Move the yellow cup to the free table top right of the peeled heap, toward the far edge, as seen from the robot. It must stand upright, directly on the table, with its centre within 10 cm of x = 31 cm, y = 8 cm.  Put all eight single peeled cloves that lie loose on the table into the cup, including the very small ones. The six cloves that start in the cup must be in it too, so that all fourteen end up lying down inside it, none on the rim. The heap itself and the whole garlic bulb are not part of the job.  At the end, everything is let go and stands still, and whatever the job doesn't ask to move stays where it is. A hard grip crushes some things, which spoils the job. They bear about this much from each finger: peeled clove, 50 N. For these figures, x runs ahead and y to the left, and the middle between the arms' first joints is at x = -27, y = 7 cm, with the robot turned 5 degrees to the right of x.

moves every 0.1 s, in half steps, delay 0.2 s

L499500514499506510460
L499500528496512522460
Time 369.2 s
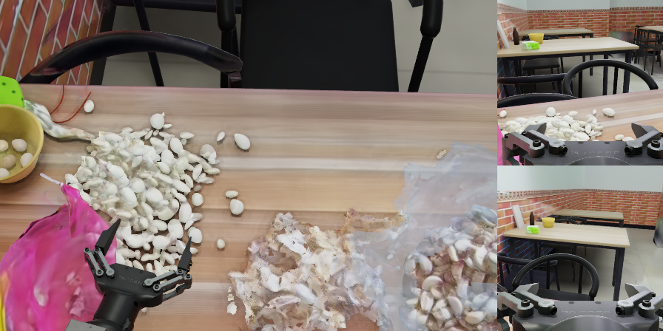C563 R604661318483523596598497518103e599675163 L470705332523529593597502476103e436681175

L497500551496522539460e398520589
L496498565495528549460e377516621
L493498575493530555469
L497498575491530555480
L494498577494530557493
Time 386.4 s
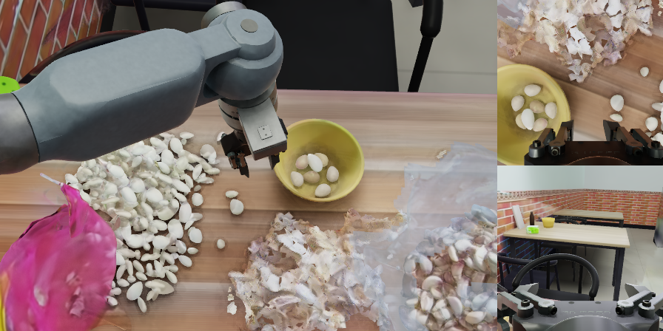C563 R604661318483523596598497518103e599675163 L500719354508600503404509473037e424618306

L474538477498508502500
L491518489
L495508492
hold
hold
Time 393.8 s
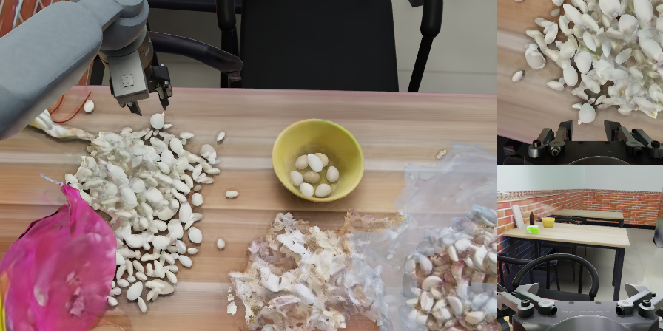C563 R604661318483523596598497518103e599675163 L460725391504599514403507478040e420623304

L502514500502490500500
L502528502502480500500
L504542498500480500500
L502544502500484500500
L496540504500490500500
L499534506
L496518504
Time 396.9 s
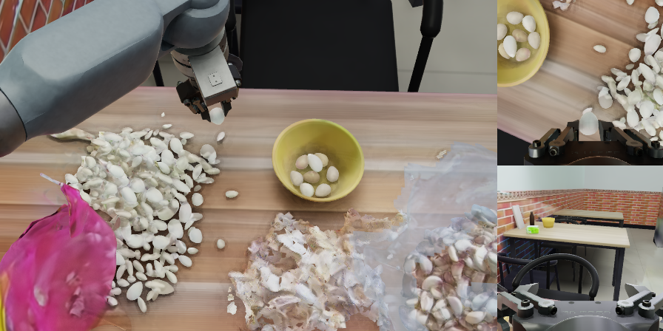C563 R604661318483523596598497518103e599675163 L494713378508599512408512464024e428619308

L628496449493504493490
L620504452495502492490
L614512454495500494490
L583542466496500496490
L556564478496500496490
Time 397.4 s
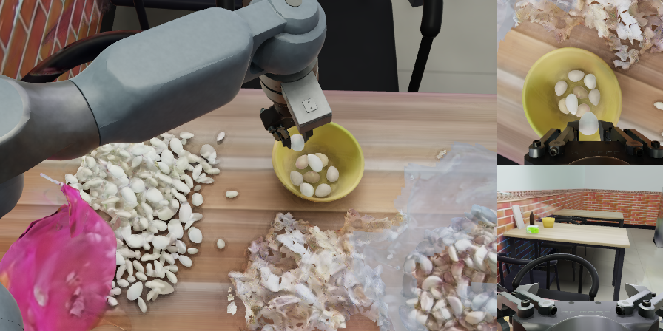C563 R604661318483523596598497518103e599675163 L526714366513599507407515465024e442622311

L515564492
L504548498
L498522504
L500508500
hold
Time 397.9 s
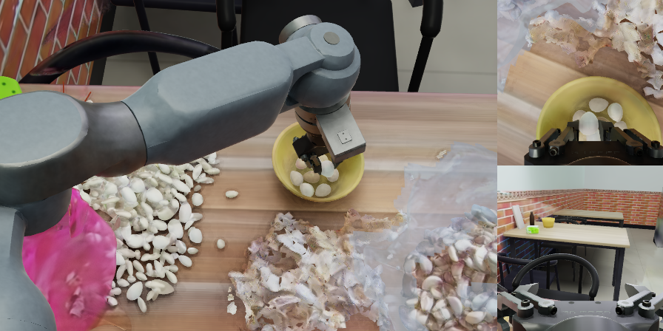C563 R604661318483523596598497518103e599675163 L533727363514599505408515464024e449628312

hold
hold
L500496500500502498514
L500496500500502498508
L498494500500500500505
L500494498
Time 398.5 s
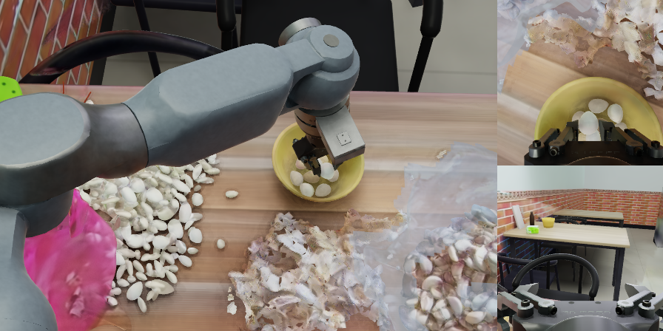C563 R604661318483523596598497518103e599675163 L533726363515599505408516465032e449628312

L498472496
L496450496500496500500
L469436487500490502500
L443438472498488502500
L409466453496486504500
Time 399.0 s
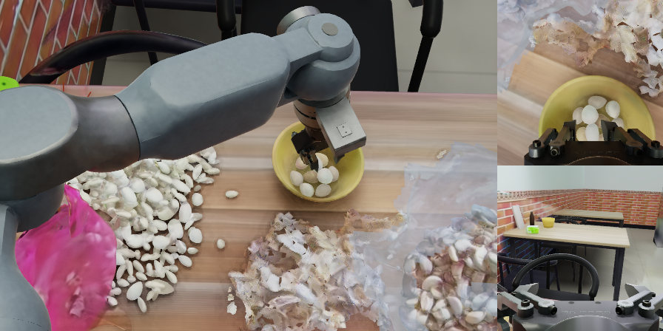C563 R604661318483523596598497518103e599675163 L530718362514599506409515462032e443625311

L394490440496484504500
L385506431496484504500e392476461
L387504431496486504500e395474454
L391514435496486504500
L391528437496486504500
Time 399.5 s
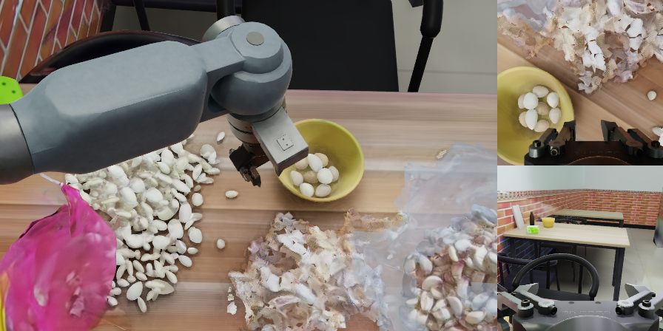C563 R604661318483523596598497518103e599675163 L500714348509599505416510447032e419620303

L406542445498488504500
L425548453498490502500
L452542465498494500500
L466534477
L487516489
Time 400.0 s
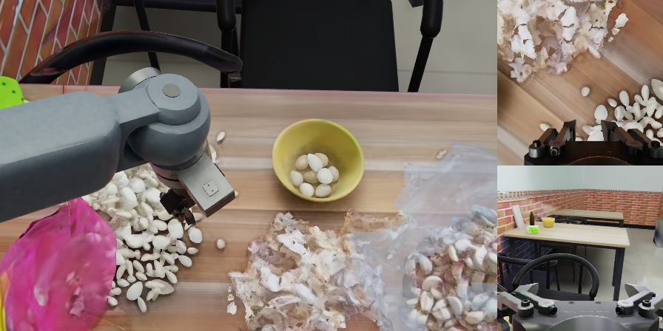C563 R604661318483523596598497518103e599675163 L481723338506600505421508440032e404620294

L493506493
hold
hold
hold
hold
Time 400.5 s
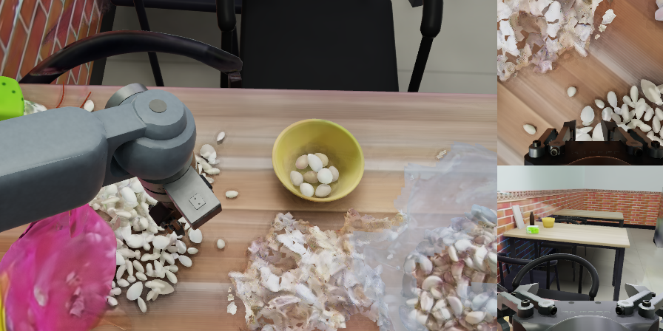C563 R604661318483523596598497518103e599675163 L480726337507600505420508440031e402621292

L500516500500508500495
L502530502500518500495
L502542500498520502500
L500544502498516502500
L500540500498508500500
L498536500
L500522500
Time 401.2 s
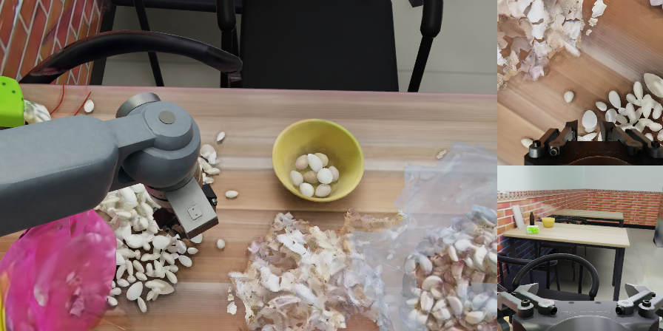C563 R604661318483523596598497518103e599675163 L480734338507600504414507450027e404623293

L500510498
hold
hold
L500500500500500500485
L500500500500500500485
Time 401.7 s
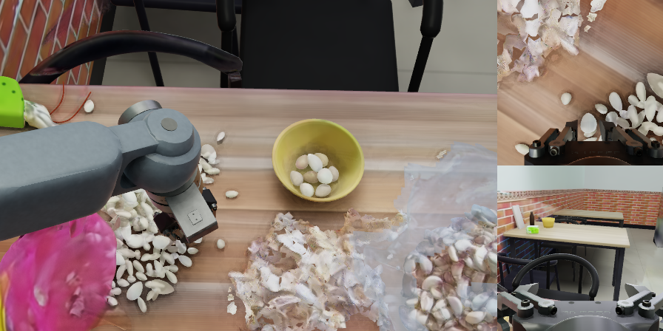C563 R604661318483523596598497518103e599675163 L480737338507600503414507450027e405624294

L500500500500500500489
L500500500500500500493
L500500500500500500493
L500500500500500500493
L500478500
L502454500
L515416509
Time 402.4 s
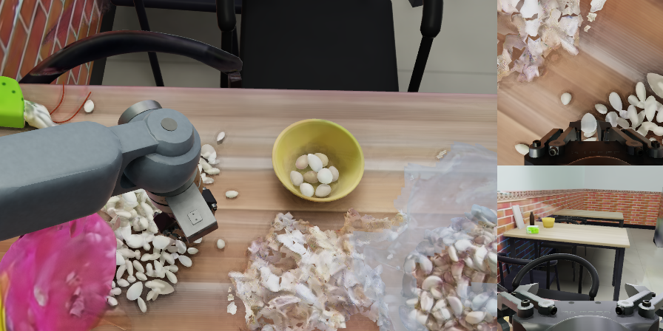C563 R604661318483523596598497518103e599675163 L480736337506600503414507450019e405623294

L526394516
L556404537504502496490
L577428551504502496490
L595462561504500496490
L602482572504498496490
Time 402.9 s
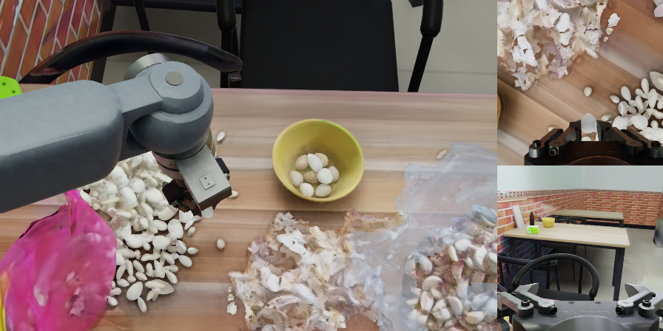C563 R604661318483523596598497518103e599675163 L490716343508600504413509451019e410618298

L606496574502496496490
L604496576504496496490
L598504575504498496490
L595514569501498494490
L567542552
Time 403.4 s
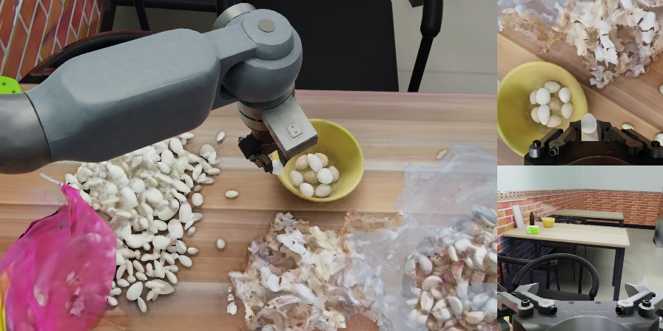C563 R604661318483523596598497518103e599675163 L517713360512599507413514452019e433620309

L538564536
L510562519
L501546506
L496520504
L498508500
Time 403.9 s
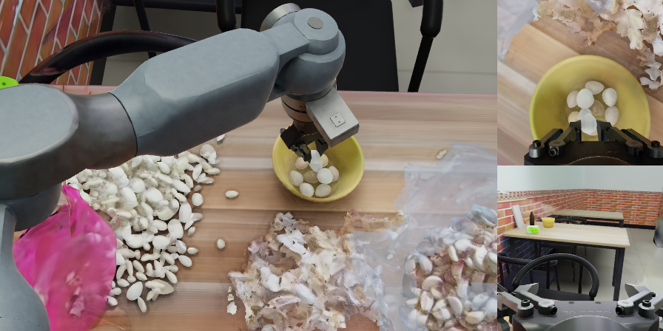C563 R604661318483523596598497518103e599675163 L528725368514599507414515451019e448626312

hold
hold
L502498500502500498514
L502498500502500498510
L498496498500500500508
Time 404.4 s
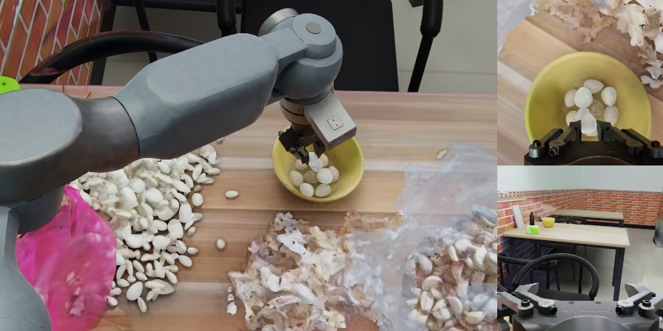C563 R604661318483523596598497518103e599675163 L528726368514599507414516451021e448627312

L500494500
L498470498500504500500
L496448496498508502500
L472436479496518502500
L448438459496526502500
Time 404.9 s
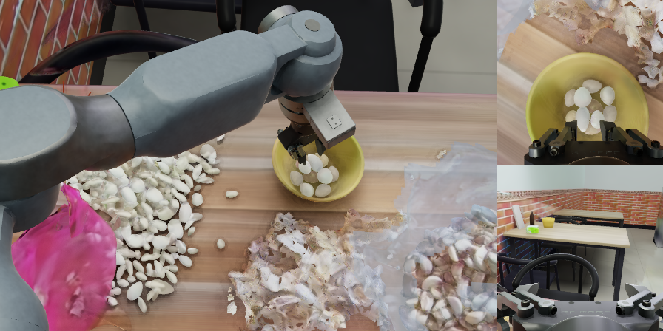C563 R604661318483523596598497518103e599675163 L527721367513599506413514453028e444624311

L415466436494530505500
L407488419494532505500
L398504410493534507500
L399502412492534505500e410470461
L401500413494534505500e413468456
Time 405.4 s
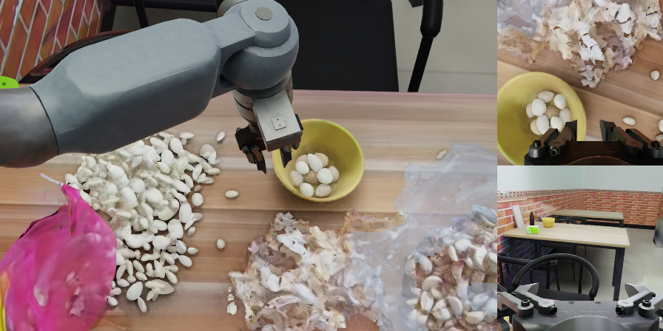C563 R604661318483523596598497518103e599675163 L505714353510600498403509476028e426617306

L399500416494532505500
L403502411494532505500
L399504414492532505500
L401514413492534505500
L403526417495534507500
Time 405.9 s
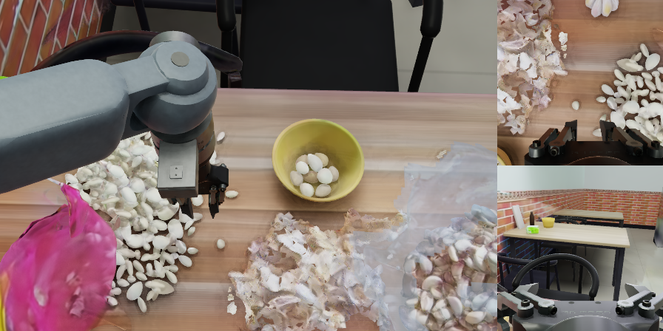C563 R604661318483523596598497518103e599675163 L479714333504600491400504504028e405613295

L422540425492528505500e453498452
L437548434492524503500e468494465
L455540456496518502500
L471530469496512500500
L488512485498506500500
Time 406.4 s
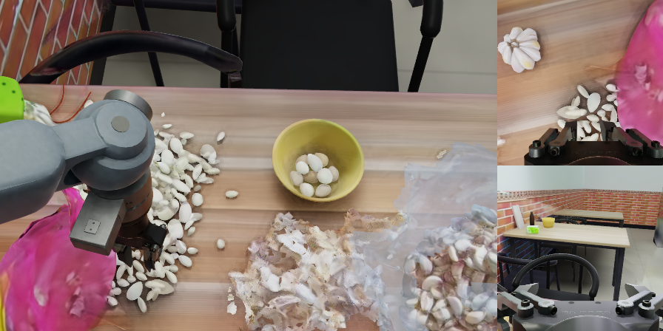C563 R604661318483523596598497518103e599675163 L459724318496599487404500527028e395611285

L493500495
hold
Le496508496
Le496508496
L502500496
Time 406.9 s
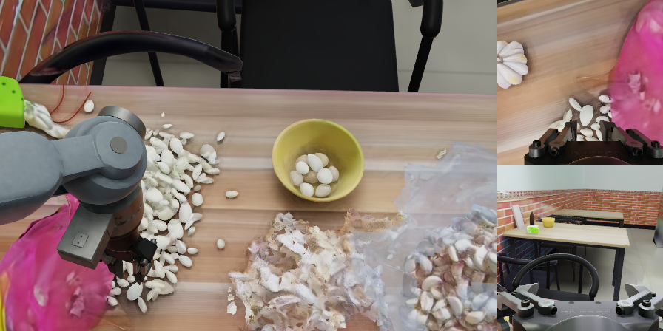C563 R604661318483523596598497518103e599675163 L457725316496599486405500530028e395607285

hold
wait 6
L500518498500494500500
L500534496500488500500
L500542496500490500500
L498542496500494500500
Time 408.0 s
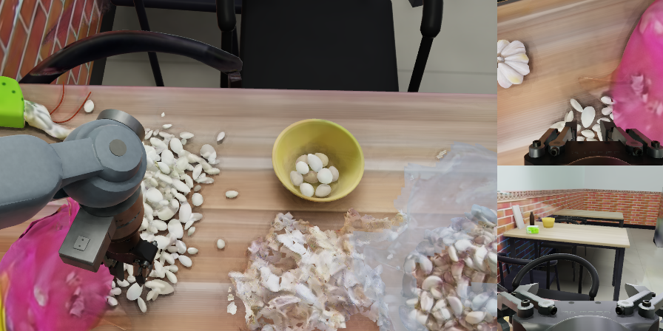C563 R604661318483523596598497518103e599675163 L457729315497599486403501525028e395608285

L498538496e514500515
L498532498e516496517
L498516502
L500508502
L500504500
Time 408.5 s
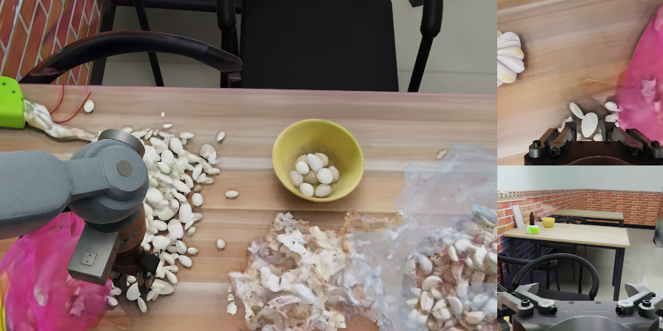C563 R604661318483523596598497518103e599675163 L457736314497599486403501523028e397610287

hold
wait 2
L500502500500500500482
L500502500500500500482
L500500502500500500487
L500500502500500500490
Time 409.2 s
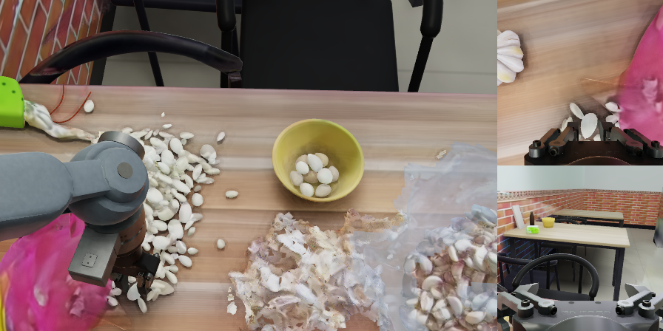C563 R604661318483523596598497518103e599675163 L457737314497599486403501523022e397609287

L498500502500500500490
L498500502500500500490
L503474506
L507448509
L535414527502500498490
L558394540504500496490
L587406562506500495490
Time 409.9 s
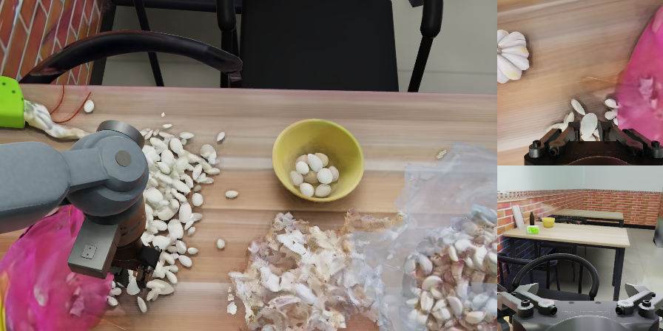C563 R604661318483523596598497518103e599675163 L460728316498599485402501521022e399606289

L599430568506498495490
L608464578507496493490
L611484583507494491490
L614496577505494491490
L617496581505494491490
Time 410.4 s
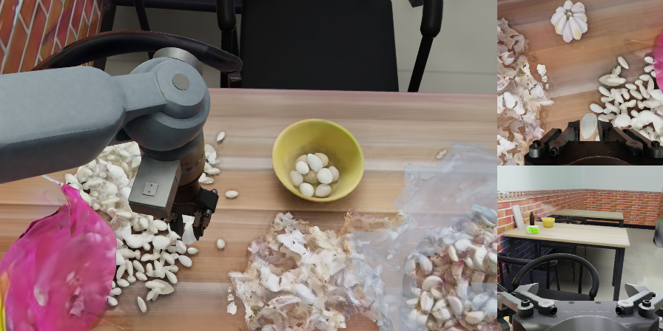C563 R604661318483523596598497518103e599675163 L486714332504599490402506520022e414599299

L617496581505492491490
L617496583505492491490
L615500581507492491490e592540533
L612504579507494491490e591550527
L580538560503494494490
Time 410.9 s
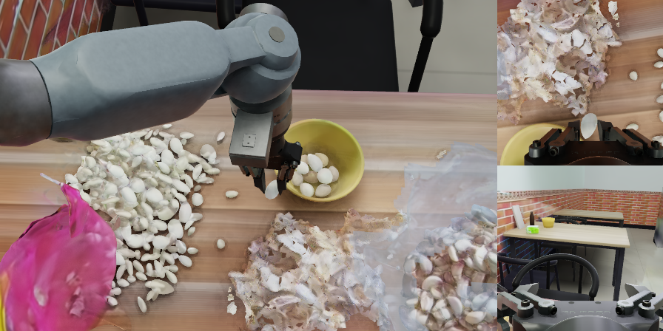C563 R604661318483523596598497518103e599675163 L516713351512599495402513515022e437605310

L555562543504496496490
L518564522
L505548508
L496524504
L498506500e496514498
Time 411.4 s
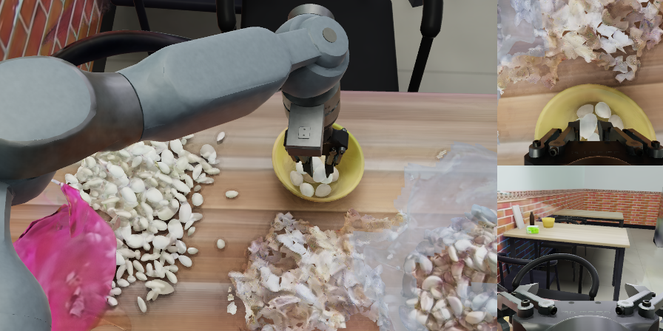C563 R604661318483523596598497518103e599675163 L529726360515599498402516513022e451615313

L502496502
hold
hold
hold
hold
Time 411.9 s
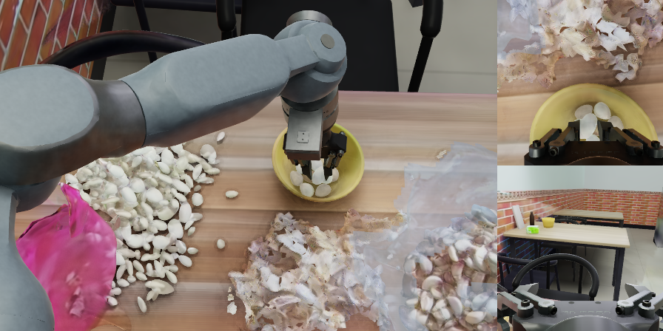C563 R604661318483523596598497518103e599675163 L529727360515599498402516513022e451618313

hold
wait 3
L500500500500500498514
L498498500500500498508
L500498498500500500505
L504496498
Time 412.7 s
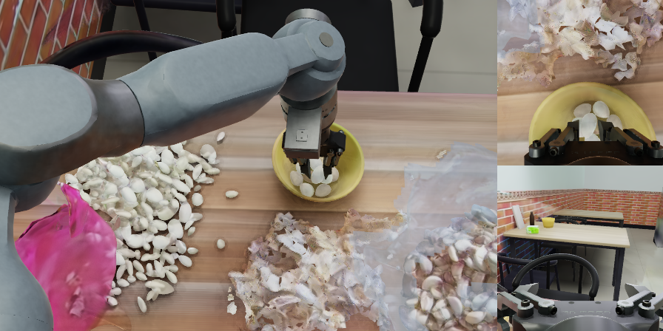C563 R604661318483523596598497518103e599675163 L529726361516599498402516512030e450617313

L502474496500494500500
L496452496498488500500
L474438484500474500500
L451440471500464502500
L426466447498460504500
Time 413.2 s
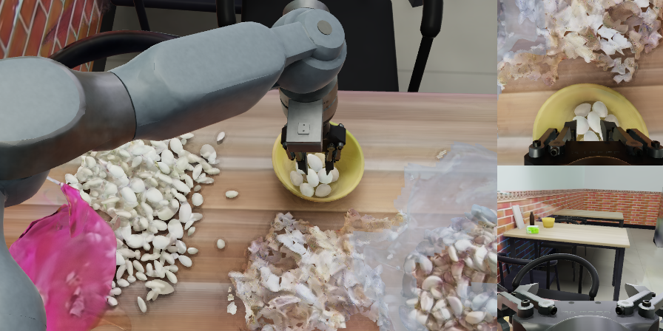C563 R604661318483523596598497518103e599675163 L527718359515599499401515502030e444614312

L419488436498458504500e398496470
L408504429496456504500e396508464
L412506428496456502500
L414506426496456502500
L410506429498456504500
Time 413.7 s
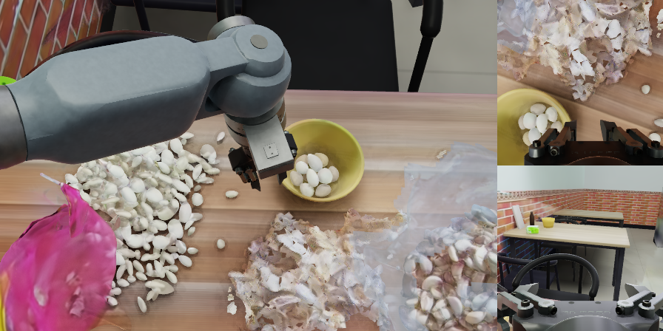C563 R604661318483523596598497518103e599675163 L505714346511599503408512462030e422610305

L411520431498458504500
L413532430496460502500
L426544441496466502500
L439550450498470502500e451532457
L460542466500480502500e467530469
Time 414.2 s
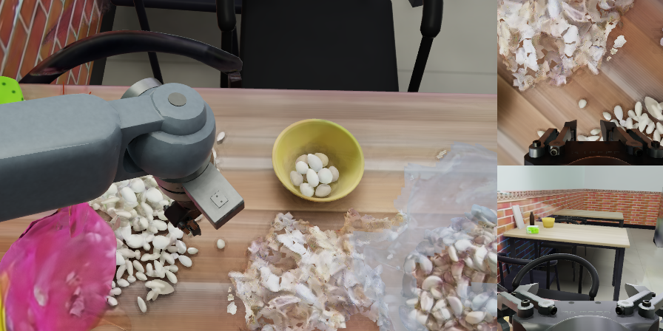C563 R604661318483523596598497518103e599675163 L482720332506600505428508431030e403612293

L473532475498488500500
L491514491
L494506499
hold
hold
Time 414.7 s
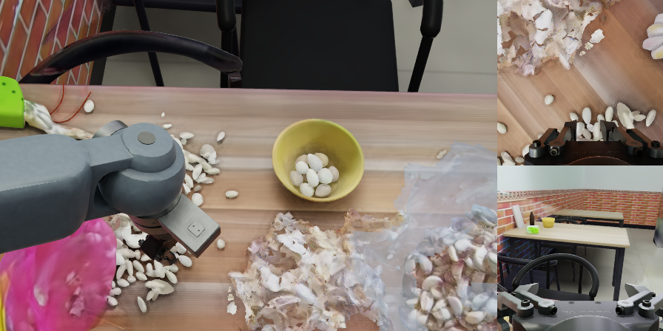C563 R604661318483523596598497518103e599675163 L477726326505600505435507424030e398616288

L502520500502498500492
L502538502502498500492
L502546498500498500494
L500542502
L498536502
L498532504
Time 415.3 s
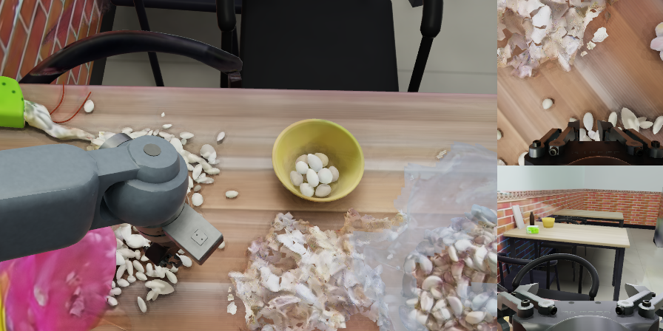C563 R604661318483523596598497518103e599675163 L478733326506600506435508424022e399619289

L498518502
L498506500
L498504500
L498504500
L498504500
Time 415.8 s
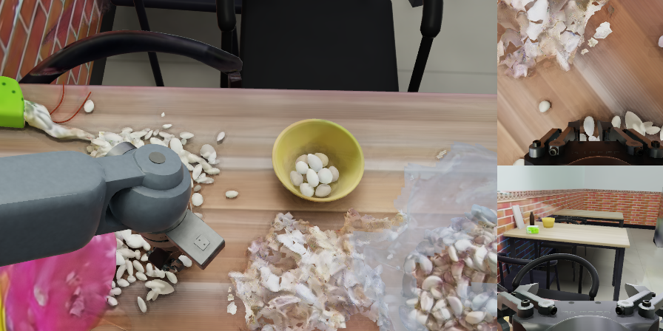C563 R604661318483523596598497518103e599675163 L478737327506600506436508424022e400621290

L498504500
L498504500
L498504500
L498504500
hold
L498504500
L498504500
L498504500
L498504500500500502485
L498504500500500502485
L498502500500500500490
L496502500
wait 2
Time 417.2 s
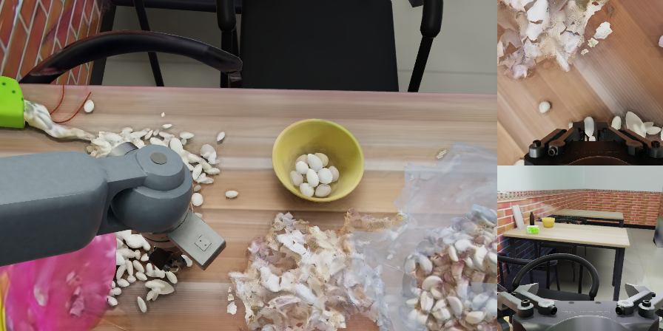C563 R604661318483523596598497518103e599675163 L478737327505600506436508424012e400620290

L500476500
L502452500
L520410514
L533386525
L562400554506502497490
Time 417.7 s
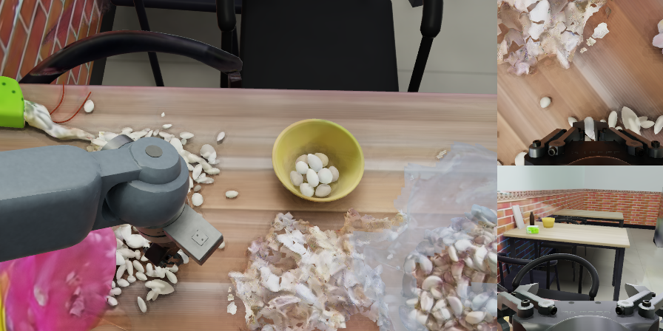C563 R604661318483523596598497518103e599675163 L478729327505600504436506424012e401618291

L581428570506502495490e555488547
L593462583504502496504e576504559
L596484593504500496500
L600496590504502498490
L598496595504500498490
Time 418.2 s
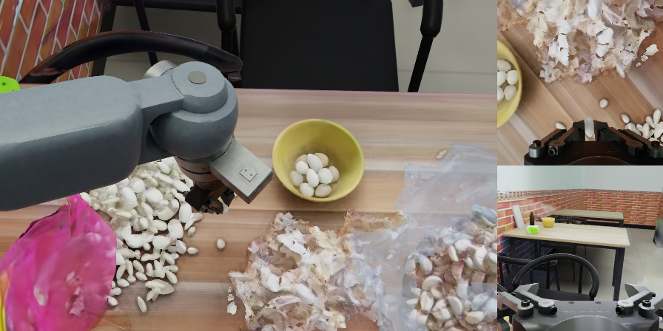C563 R604661318483523596598497518103e599675163 L498714344508599508434511425012e414614300

L596502593504500496504
L592510591504500496500
L565538570504500498490
L543560548
L514562523500498498504
